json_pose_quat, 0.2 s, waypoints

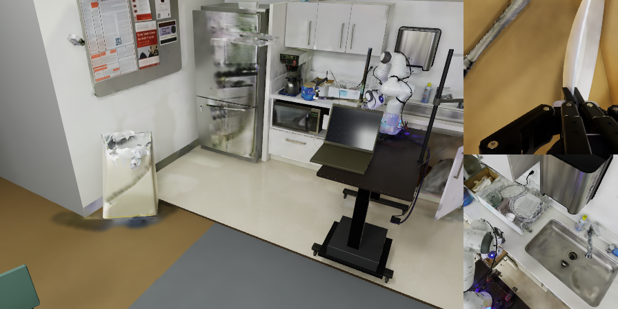R 370 358 -75, 26 64 -72, 39 61 69, 4. Camera -3036 -241 1180, 76 45 -46, 51 -86 0
{"arm": {"position": [0.370, 0.358, -0.075], "rotation": [0.047, 0.239, 0.896, 0.370], "gripper": 0.004}}

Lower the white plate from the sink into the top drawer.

{"arm": {"position": [0.357, 0.340, -0.098], "rotation": [0.047, 0.230, 0.918, 0.320], "gripper": 0.000}}
